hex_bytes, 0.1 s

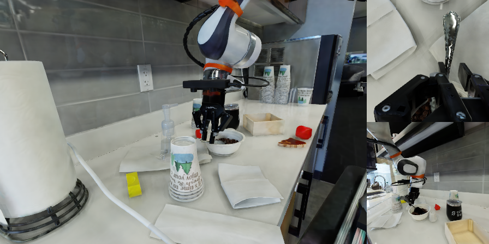R 67 227 530, -19 94 -30, -81 2 58, 24. Camera 302, -2 30 96, 100 6 0

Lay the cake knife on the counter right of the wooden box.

7FC7FC8017FF7F67F6FFF
